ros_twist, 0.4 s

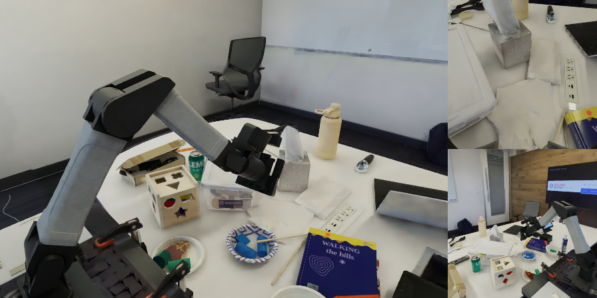R 539 -60 181, 79 11 -60, 14 -99 0, 64. Camera -23 -464 656, 64 63 -45, 70 -72 -2

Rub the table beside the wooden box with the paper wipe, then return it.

twist: {linear: {x: 0.070, y: -0.020, z: -0.089}, angular: {x: 0.01, y: -0.02, z: 0.07}}
gripper: {position: 0.064}
